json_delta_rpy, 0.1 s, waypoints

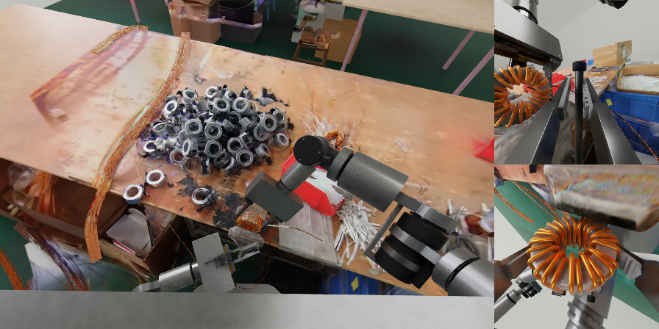R 367 -33 152, -32 56 -76, -27 -82 -50, 73. L 286 -43 155, 35 -93 8, -91 -36 -21, 13. Base. Camera 80 -2 809, 60 -3 -80, 1 -100 4

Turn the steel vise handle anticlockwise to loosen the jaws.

{"right": {"position": {"x": 7.7, "y": -19.6, "z": 35.9}, "rotation": {"roll": -3.4, "pitch": -4.1, "yaw": -1.2}, "grip": 0.41}, "left": {"position": {"x": 0.0, "y": 0.3, "z": -0.4}, "rotation": {"roll": 0.1, "pitch": -0.2, "yaw": 0.0}, "grip": 0.15}}
